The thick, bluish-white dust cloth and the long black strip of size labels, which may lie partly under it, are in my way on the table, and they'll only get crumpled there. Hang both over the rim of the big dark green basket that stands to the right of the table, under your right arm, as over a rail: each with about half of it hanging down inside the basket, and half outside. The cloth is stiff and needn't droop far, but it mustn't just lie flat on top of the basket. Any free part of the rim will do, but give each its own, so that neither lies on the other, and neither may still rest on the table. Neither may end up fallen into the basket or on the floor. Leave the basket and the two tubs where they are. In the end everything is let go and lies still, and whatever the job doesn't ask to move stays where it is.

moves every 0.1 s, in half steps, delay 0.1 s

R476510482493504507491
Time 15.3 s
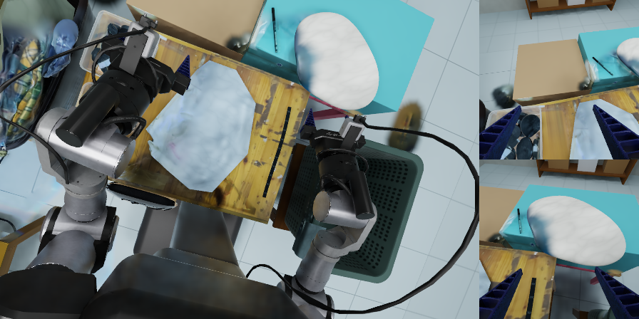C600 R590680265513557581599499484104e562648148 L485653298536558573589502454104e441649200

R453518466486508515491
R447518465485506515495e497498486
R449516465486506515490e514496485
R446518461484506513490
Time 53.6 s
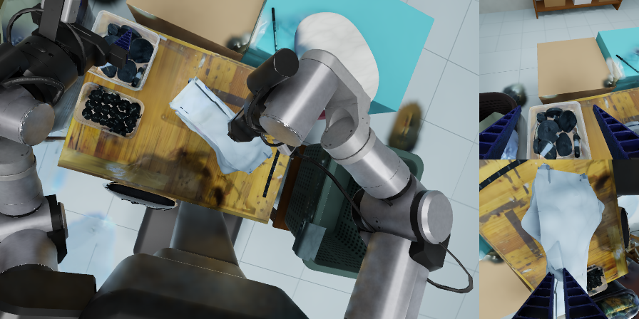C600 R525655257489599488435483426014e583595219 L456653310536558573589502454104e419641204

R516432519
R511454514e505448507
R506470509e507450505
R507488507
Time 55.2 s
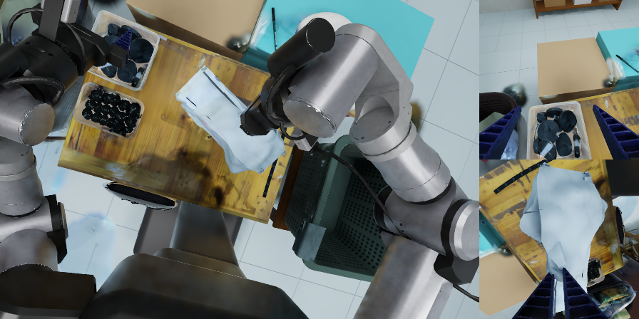C600 R528647260488599488435484426014e584586220 L456653310536558573589502454104e419641204

hold
hold
hold
hold
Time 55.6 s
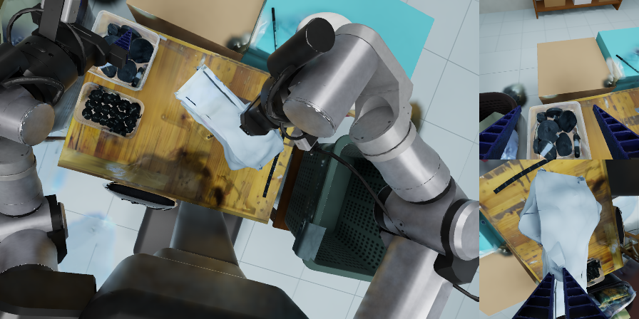C600 R528647260488599488435483426013e584586220 L456653310536558573589502454104e419641204

hold
hold
hold
hold
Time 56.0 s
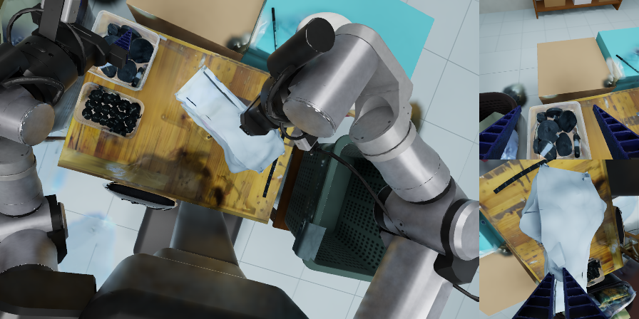C600 R528647260488599488435483426013e584586220 L456653310536558573589502454104e419641204

hold
hold
hold
hold
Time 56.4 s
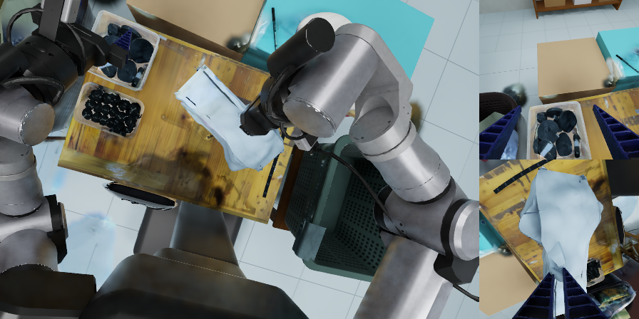C600 R528647260488599488435483426013e584586220 L456653310536558573589502454104e419641204

hold
hold
hold
hold
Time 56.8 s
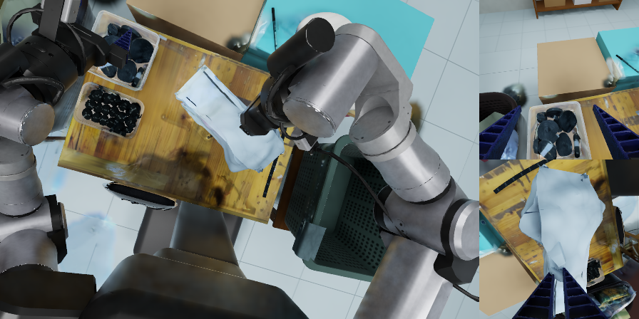C600 R528647260488599488435483426013e584586220 L456653310536558573589502454104e419641204

hold
hold
hold
hold
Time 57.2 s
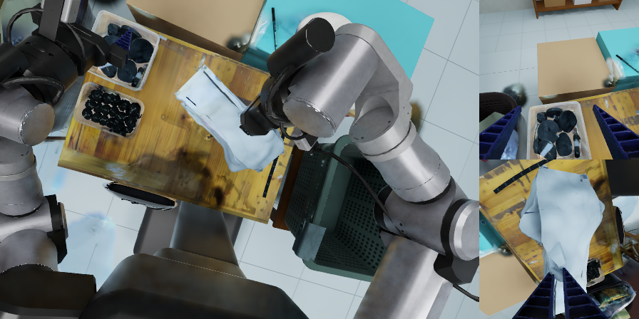C600 R528647260488599488435483426013e584586220 L456653310536558573589502454104e419641204

hold
hold
hold
hold
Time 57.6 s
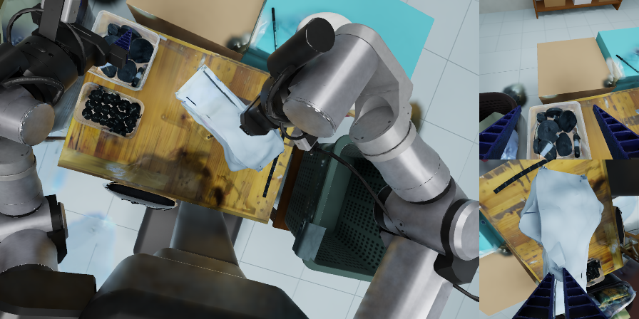C600 R528647260488599488435483426013e584586220 L456653310536558573589502454104e419641204

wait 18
R507498497498500498490
R513498495
R533496494500504498490
R549496491502508498490e543474480
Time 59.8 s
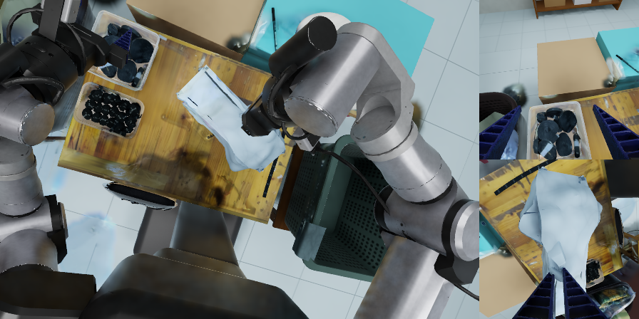C600 R530646259489599488434483427013e587585219 L456653310536558573589502454104e419641204

R563496486502510498490e553470470
R572494484501510496490
R555496488500508498490
R552498486500508498490
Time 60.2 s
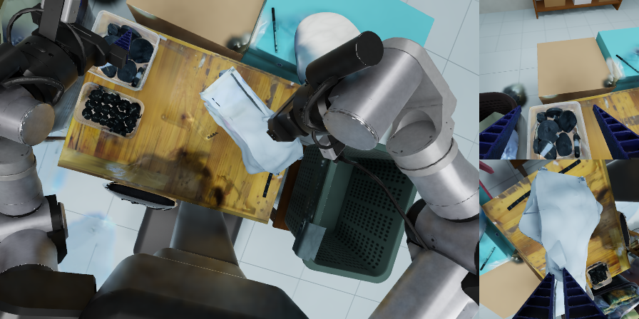C600 R543645257489599489429485431013e596581213 L456653310536558573589502454104e419641204

R562496482502508498490
R572494480502510498490e550476454
R546496485502506498490e533474469
R548498487501508496490
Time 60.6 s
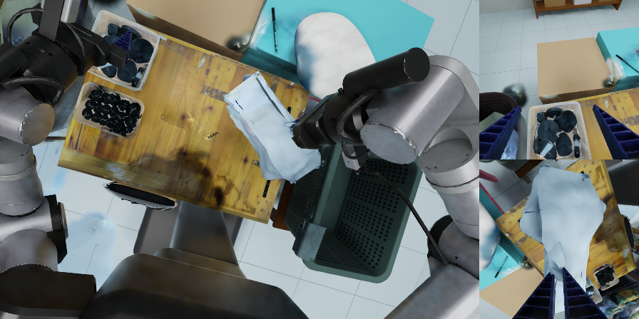C600 R555644254490599491425487435013e605578205 L456653310536558573589502454104e419641204

R559496481502510498490
R573496478502512498490
R546496483500506500490
R546498483500508498490
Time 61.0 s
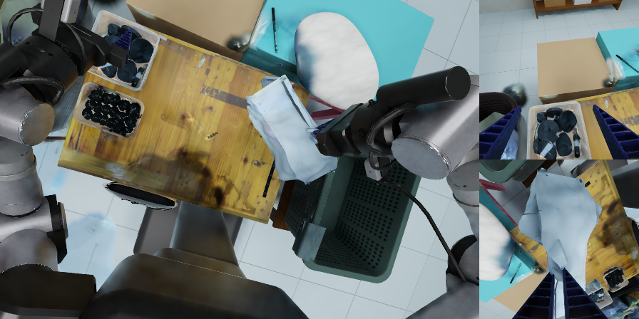C600 R566643251491599493421488440013e611576197 L456653310536558573589502454104e419641204

R561496478502510498490
R571496477502512498490
R546498483502508498490
R543498482502508498490
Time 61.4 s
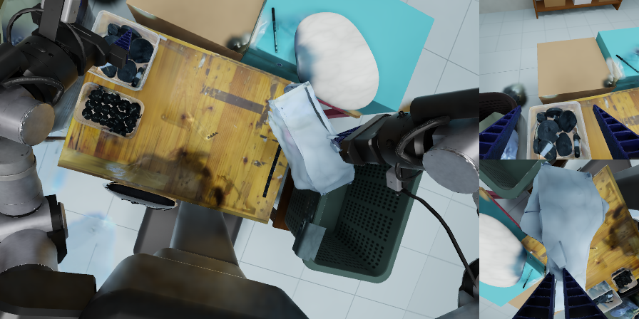C600 R578642247492600494417490446013e616574189 L456653310536558573589502454104e419641204

R557496477502510498490
R570496473500512498490
R543498482500506498490
R545498481502508498490
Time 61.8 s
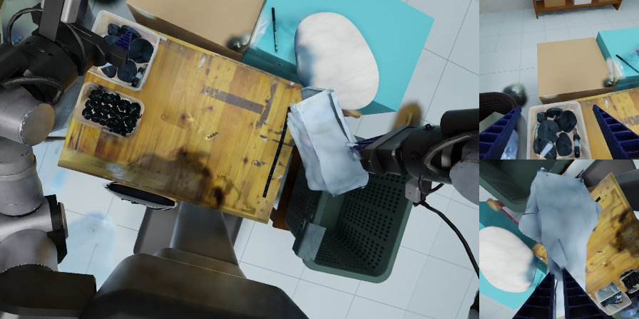C600 R589641242493600496413492451013e619571180 L456653310536558573589502454104e419641204

R558498475502510498490
R569498469501512496490
R541498482500508498490
R541498480500508498490
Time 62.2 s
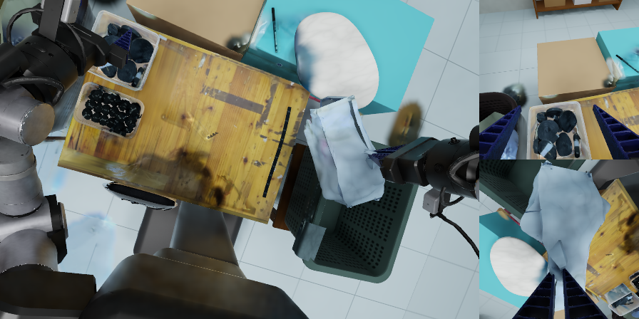C600 R599640238495600497410494456013e621569173 L456653310536558573589502454104e419641204

R556498471502510498490
R569498465501514496490
R539500479500508498490
R539500479500508498490
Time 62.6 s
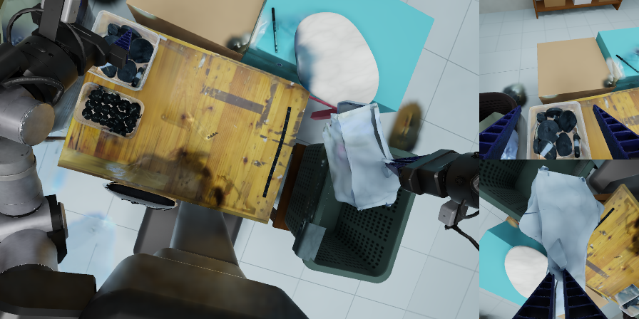C600 R610640233496600498408496462013e622566166 L456653310536558573589502454104e419641204

R555498469500510498490
R570498462499514496490
R540502476500510498490
R538502475500508498490
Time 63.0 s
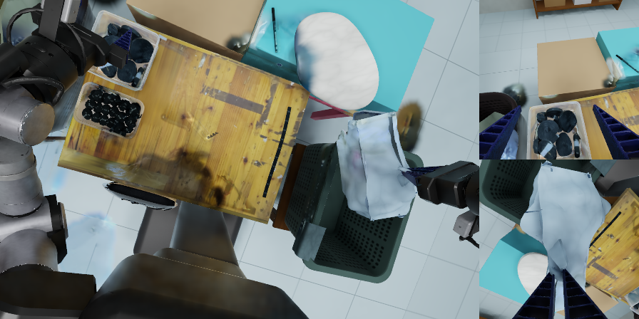C600 R620640228498600499405497468013e622564160 L456653310536558573589502454104e419641204

R553502466502510498490
R566500459499514496490
R563502458499514496490
R563502458500514498490
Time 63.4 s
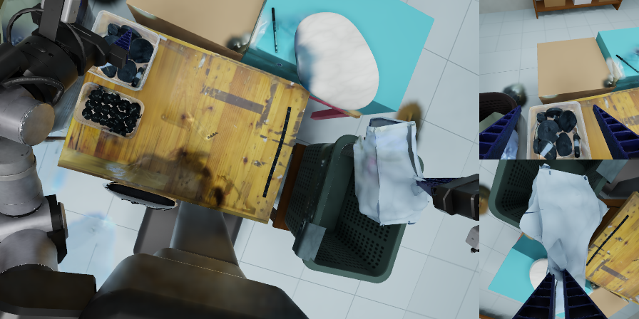C600 R631639221499600500403499475013e621561154 L456653310536558573589502454104e419641204

R563502454499514496490
R561502454499514496490
R560502452499512496490
R561504454499514496490
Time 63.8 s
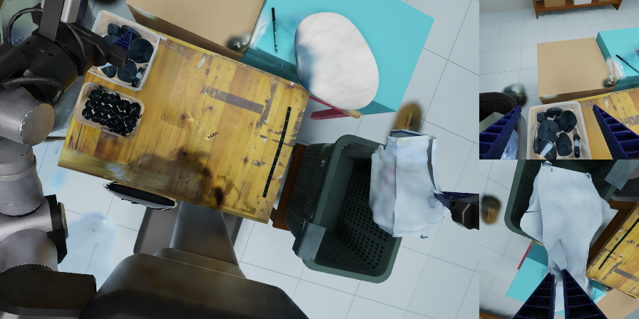C600 R643639213502600501401502483013e620558149 L456653310536558573589502454104e419641204

R558504452499514496490
R558504450500514498490
R558502449498514498490
R558502449497514496490
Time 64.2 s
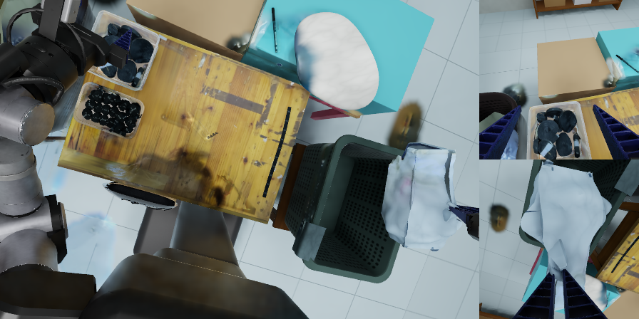C600 R656640203504600500400504493013e618556145 L456653310536558573589502454104e419641204

R555502447499514496490
R555504447499514496490
R555504445499514496490
R554504443499514496490
